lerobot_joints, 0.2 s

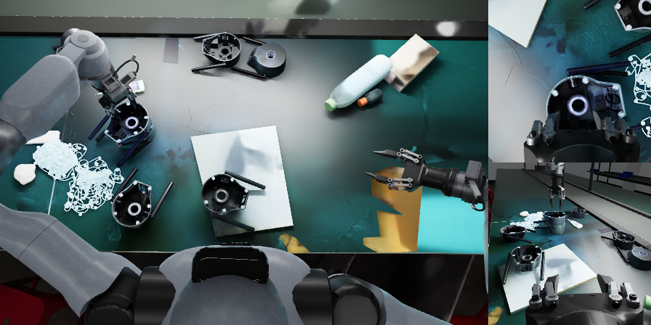R joints -137 21 105 102 59 -1 -78, 335 -350 273, 39 82 -42, 92 -39 7, 60. L joints 118 43 -72 -80 -17 -27 69, 529 339 165, -1 -1 -100, -67 74 0, 53. Camera 43 -13 1156, 31 0 -95, 1 -100 1
{"right_j1.pos": -137.4, "right_j2.pos": 21.4, "right_j3.pos": 104.8, "right_j4.pos": 102.1, "right_j5.pos": 59.4, "right_j6.pos": -0.7, "right_j7.pos": -78.1, "right_grip.pos": 67, "left_j1.pos": 118.2, "left_j2.pos": 42.5, "left_j3.pos": -72.0, "left_j4.pos": -79.8, "left_j5.pos": -16.7, "left_j6.pos": -26.9, "left_j7.pos": 69.0, "left_grip.pos": 59}

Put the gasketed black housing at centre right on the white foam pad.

{"right_j1.pos": -140.9, "right_j2.pos": 21.0, "right_j3.pos": 107.1, "right_j4.pos": 102.1, "right_j5.pos": 60.5, "right_j6.pos": 0.4, "right_j7.pos": -77.4, "right_grip.pos": 67, "left_j1.pos": 119.2, "left_j2.pos": 42.8, "left_j3.pos": -71.8, "left_j4.pos": -76.5, "left_j5.pos": -17.4, "left_j6.pos": -27.7, "left_j7.pos": 69.3, "left_grip.pos": 58}
